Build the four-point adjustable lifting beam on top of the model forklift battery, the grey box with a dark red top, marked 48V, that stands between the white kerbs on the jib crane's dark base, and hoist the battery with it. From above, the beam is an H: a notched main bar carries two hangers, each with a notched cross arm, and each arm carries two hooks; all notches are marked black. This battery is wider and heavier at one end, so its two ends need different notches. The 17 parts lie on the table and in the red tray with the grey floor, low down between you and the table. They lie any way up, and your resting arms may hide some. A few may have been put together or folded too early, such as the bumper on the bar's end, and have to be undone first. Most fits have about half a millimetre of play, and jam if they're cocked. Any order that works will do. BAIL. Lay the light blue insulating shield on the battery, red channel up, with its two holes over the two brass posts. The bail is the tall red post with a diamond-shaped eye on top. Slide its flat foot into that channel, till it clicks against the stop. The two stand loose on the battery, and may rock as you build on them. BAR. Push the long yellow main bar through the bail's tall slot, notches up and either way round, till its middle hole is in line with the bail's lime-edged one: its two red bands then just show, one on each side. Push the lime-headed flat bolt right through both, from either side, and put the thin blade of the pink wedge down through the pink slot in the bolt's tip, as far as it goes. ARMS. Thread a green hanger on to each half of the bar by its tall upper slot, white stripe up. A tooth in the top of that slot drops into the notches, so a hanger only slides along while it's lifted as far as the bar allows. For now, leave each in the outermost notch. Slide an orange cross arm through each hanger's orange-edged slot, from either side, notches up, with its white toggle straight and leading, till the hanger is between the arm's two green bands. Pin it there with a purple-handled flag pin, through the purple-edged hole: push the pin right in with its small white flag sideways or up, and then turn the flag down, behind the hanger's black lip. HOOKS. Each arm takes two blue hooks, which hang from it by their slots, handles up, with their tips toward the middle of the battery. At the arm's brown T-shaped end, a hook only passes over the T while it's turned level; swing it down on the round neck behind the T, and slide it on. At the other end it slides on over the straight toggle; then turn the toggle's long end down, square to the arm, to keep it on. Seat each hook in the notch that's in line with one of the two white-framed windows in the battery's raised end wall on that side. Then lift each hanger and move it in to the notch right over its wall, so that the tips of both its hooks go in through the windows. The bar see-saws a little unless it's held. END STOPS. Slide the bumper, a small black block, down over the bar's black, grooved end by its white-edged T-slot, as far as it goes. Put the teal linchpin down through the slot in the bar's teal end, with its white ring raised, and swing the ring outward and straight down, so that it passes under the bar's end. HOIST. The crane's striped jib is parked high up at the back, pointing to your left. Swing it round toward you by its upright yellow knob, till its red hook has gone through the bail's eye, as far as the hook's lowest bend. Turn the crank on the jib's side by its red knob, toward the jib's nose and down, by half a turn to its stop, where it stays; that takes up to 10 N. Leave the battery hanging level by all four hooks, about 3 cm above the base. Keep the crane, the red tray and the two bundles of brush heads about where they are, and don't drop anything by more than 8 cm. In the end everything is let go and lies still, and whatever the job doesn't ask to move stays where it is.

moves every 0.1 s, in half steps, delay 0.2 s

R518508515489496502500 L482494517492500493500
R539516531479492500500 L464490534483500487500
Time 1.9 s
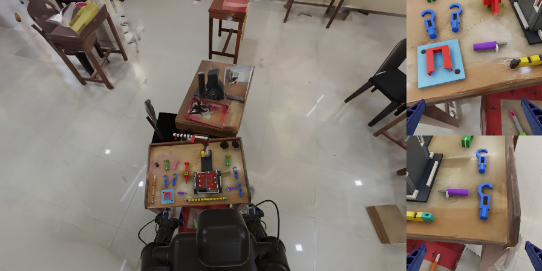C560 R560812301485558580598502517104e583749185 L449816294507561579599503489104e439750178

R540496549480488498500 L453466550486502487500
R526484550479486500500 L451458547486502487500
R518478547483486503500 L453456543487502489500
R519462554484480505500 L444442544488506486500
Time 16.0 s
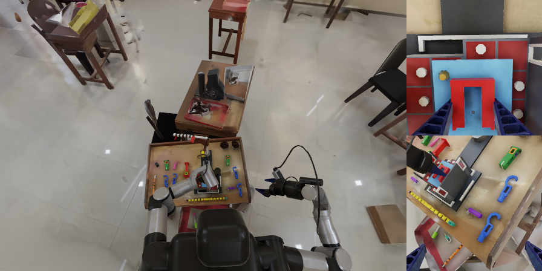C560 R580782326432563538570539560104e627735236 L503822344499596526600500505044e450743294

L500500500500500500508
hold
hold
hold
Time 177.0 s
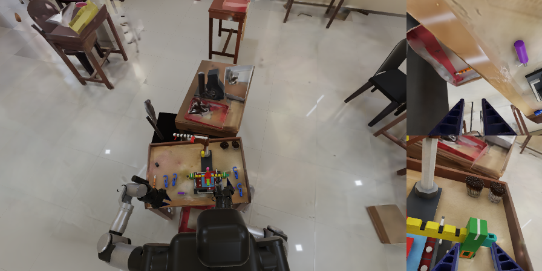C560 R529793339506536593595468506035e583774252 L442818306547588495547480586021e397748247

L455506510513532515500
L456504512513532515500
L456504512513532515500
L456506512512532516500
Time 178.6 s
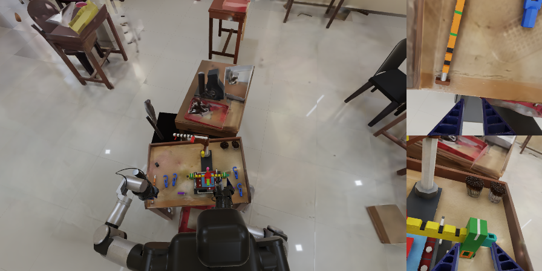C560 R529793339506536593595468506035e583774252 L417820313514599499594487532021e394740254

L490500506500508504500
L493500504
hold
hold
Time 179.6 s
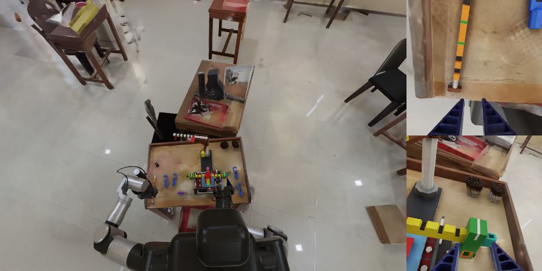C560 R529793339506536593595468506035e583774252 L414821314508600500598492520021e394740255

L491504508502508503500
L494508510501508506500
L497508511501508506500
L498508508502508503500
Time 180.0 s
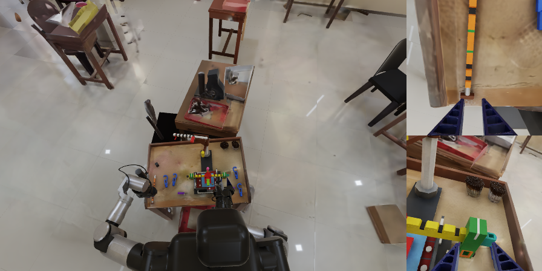C560 R530793339506536593595468506035e583774252 L411822316503600501599497511021e395739256

L495508507502508503500
L495508507500506504500
L498506508501506502500
L499502505
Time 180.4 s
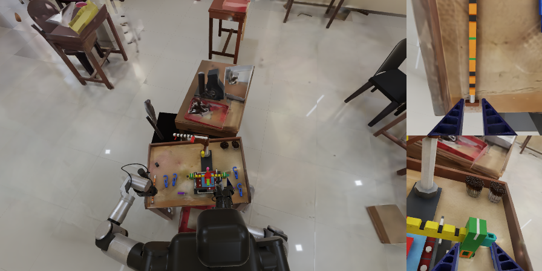C560 R530793339506536593595468506035e583774252 L410824317500600501600500505021e396740258

hold
hold
hold
L501518502
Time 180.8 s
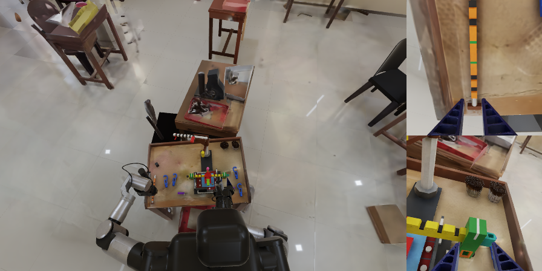C560 R530793339506536593595468506035e583774252 L409825318499600502600501503021e396740258

L500534500
L500534496
L498528497
L499524498
L501520497
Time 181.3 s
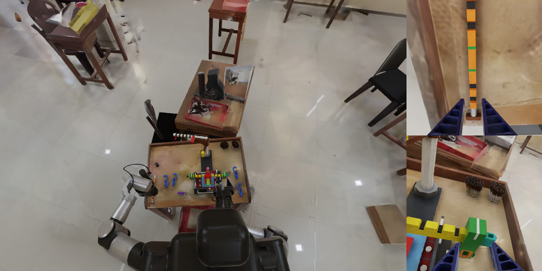C560 R530793339506536593595468506035e583774252 L410830319500600502600500503021e397742259

L499516498
L499514498
L499508498
L499508498
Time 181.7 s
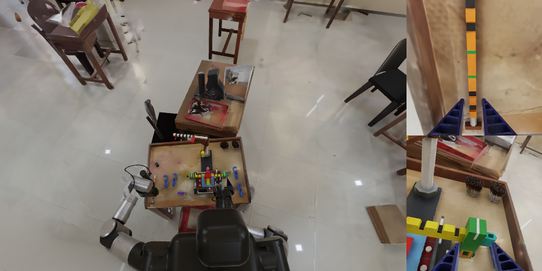C560 R530793339506536593595468506035e583774252 L410833318500600502600500503021e398744259

L499510498
L499514498
L499512498
L499506498499500498480
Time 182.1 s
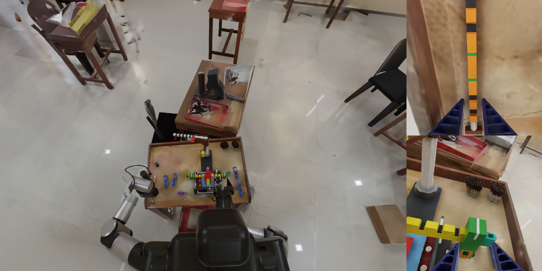C560 R530793339506536593595468506035e583774252 L409835318500600502600500503021e399745259

L500502500499500498480
L500500500500500500491
L501500502500500500493
L502500499500500500493
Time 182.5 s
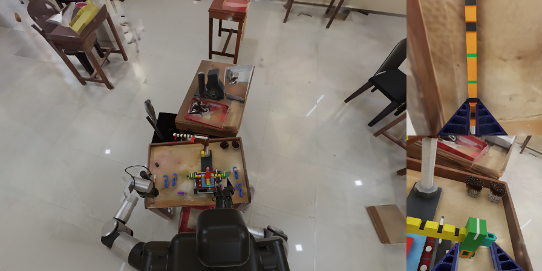C560 R530793339506536593595468506035e583774252 L409836318500600501600500503008e399745259

L502500499500500500493
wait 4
L500486500
L498470501
L499452503
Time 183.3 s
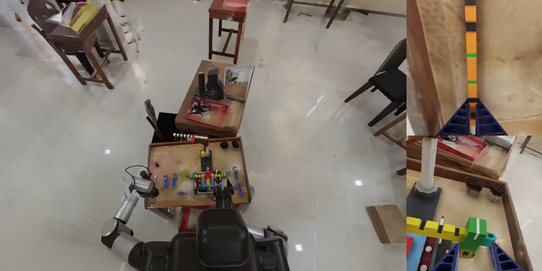C560 R530793339506536593595468506035e583774252 L410836318500600501600500503008e399745259

L501440502
L503460505
L503486505
hold
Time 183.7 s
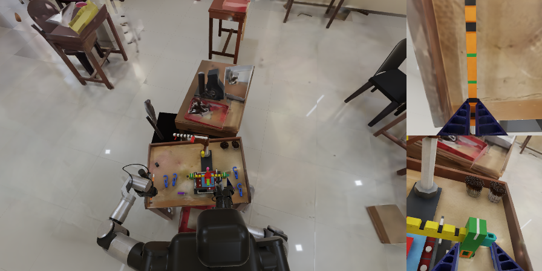C560 R530793339506536593595468506035e584774252 L409827318500600501600500503008e396741259

hold
R519508501498494504500 L526496497
R538516501497488506500 L549494493
R542512501499490505500 L566488490
R529508502498492504500 L568482491
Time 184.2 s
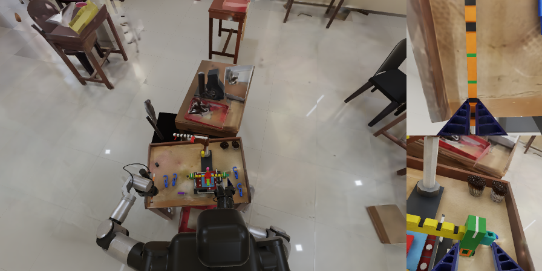C560 R532794339502537593595470510035e588772252 L412826318500600502600500504008e396741259

R521506500498494504500 L563482494
R505510497499492505500 L562480492
R490516494500486507500 L565478485
R486516492498484508500 L568476486
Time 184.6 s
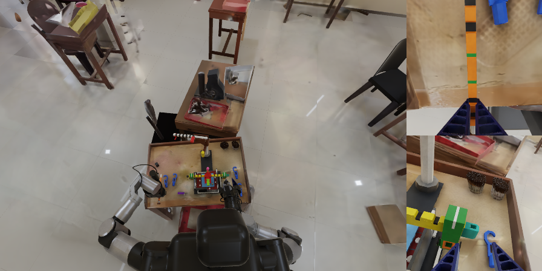C560 R537796339495538592595474516035e599767249 L425823315500600501600500504008e398742260

R480520489497484506500 L566478483
R470516487500484507500 L567478480
R468518484500486507500 L568478477
R459522482501484509500 L566480474502504499493
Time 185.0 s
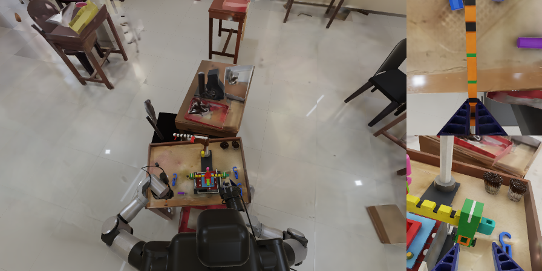C560 R533799337482538591594480527035e604764248 L438818311500600501600500504008e400743262

R448524477499480510500 L565480472e508492521
R447528475499480510500 L564482470e508486526
R444526475502478511500e493508481 L559482475
R439530470499476510500e491510480 L560484472
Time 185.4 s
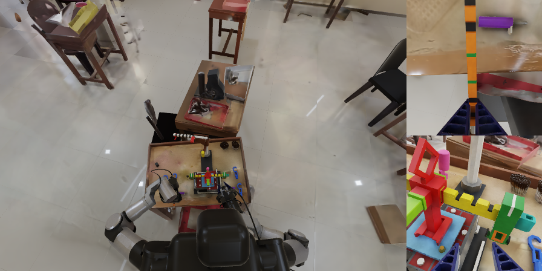C560 R523802333468536588591487539035e604764247 L451815306500600502600500504008e403745266

R446530474499480510500 L557486474
R447526473498478513500 L556488477e516486532
R450530464494476513500 L553488479e515478538
R461524472495480507500 L540488486
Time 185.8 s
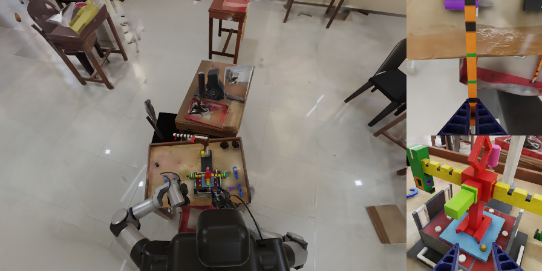C560 R511807327450532581584494554035e603765244 L463812300500600501600500504008e407746271

R471514473495482507500 L533492490
R477506472493484508500 L528496493502502499493e511482524
R483506475492486507500 L524496498e506472527
R485504478494488506500 L518496499
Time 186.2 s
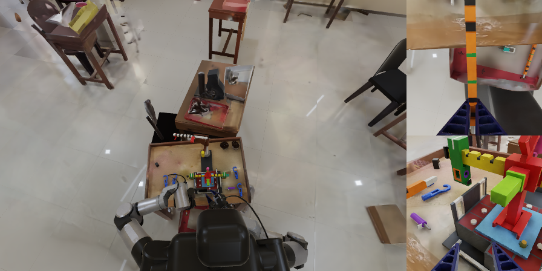C560 R503811321437531571575503566035e604765245 L471810297500600502600499503008e411744276

R489502485497492502500 L513496499
R496504493 L513498502e506478518
L512498505e506472522
L509498508
